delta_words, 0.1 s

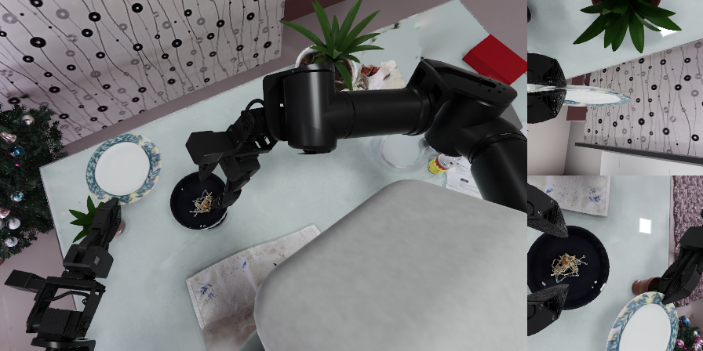R -128 658 175, -54 79 -28, -47 0 88, 62. L -342 664 149, 9 30 95, 2 -95 30, 3. Camera 858, 0 95 31, 100 0 0

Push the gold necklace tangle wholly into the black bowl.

R right 0 tipaway 0 open 1 L close 3
